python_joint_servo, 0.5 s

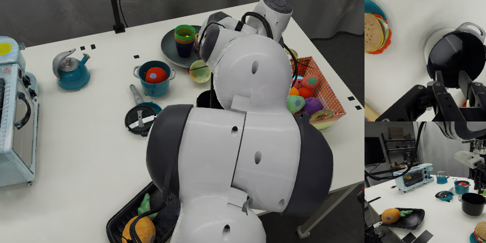R joints -32 30 0 -95 15 127 -2, 609 -324 155, 12 15 -98, 60 77 19, 28. Camera 38 -3 926, 55 -16 -82, -28 -96 0
arm.servo_j([-0.550, 0.530, 0.003, -1.650, 0.255, 2.209, -0.031])
arm.gripper.move(0.028)

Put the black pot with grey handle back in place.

arm.servo_j([-0.564, 0.559, -0.001, -1.625, 0.223, 2.196, -0.068])
